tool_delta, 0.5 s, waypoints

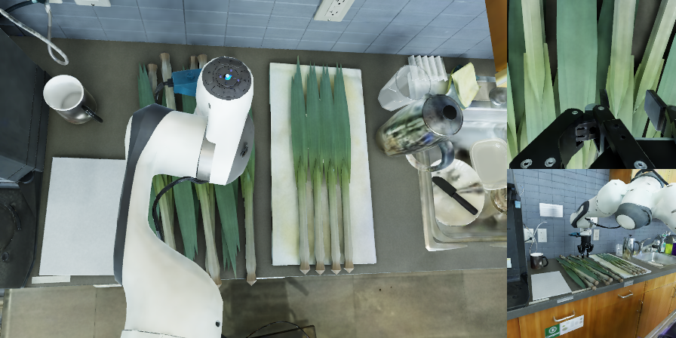R 28 792 212, 0 100 0, 98 0 18, 41. Camera 998, 14 97 18, 99 -14 0

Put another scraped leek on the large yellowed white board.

R500500536500500499501
